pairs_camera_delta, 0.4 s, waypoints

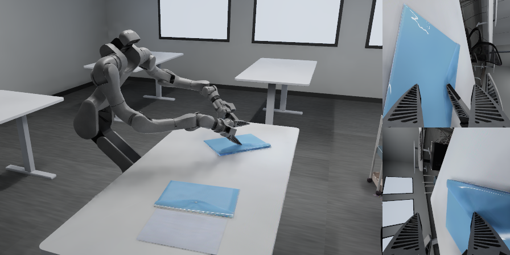R 312 36 2096, 78 23 58, -35 93 10, 119. L 272 24 2168, 44 78 -44, 32 -60 -74, 118. Camera 838, 0 -94 -34

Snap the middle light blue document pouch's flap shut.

R: position x=+1 y=+3 z=-2 rotation rx=+0.4 ry=+0.1 rz=+0.5 grip=+1 | L: position x=-1 y=+2 z=+2 rotation rx=+0.2 ry=-0.1 rz=+0.2 grip=+2
